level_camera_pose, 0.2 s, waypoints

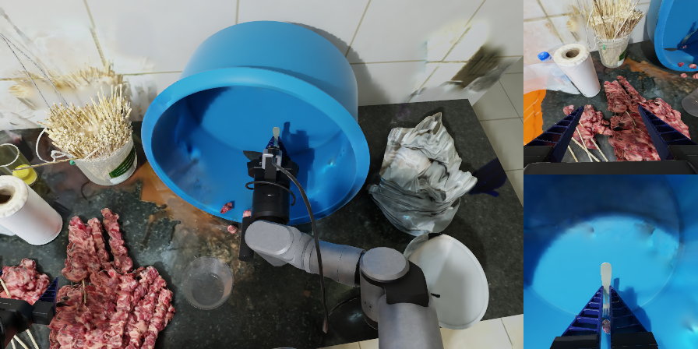R 129 789 505, 6 2 100, 99 -14 -6, 12. L -364 763 139, 7 58 81, 99 2 -10, 103. Camera 959, 10 89 45, 99 -12 0
R532697376506502600599486494012 L409691285507558581599502490103

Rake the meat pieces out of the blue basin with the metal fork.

R532699375506503600599486494000
